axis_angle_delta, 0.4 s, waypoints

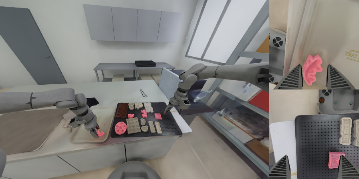R 499 -312 124, 0 0 -100, -2 100 0, 118. L 368 306 39, 4 -10 -99, 95 31 1, 61. Base. Camera 53 27 644, 84 -1 -54, 1 -100 3

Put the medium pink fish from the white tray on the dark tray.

right gripper: 12.0
left position: -0.2 -0.1 -0.3; rotation: -0.10 0.99 0.09 0.3; gripper: 5.5
base: 0.0 0.0 0.0
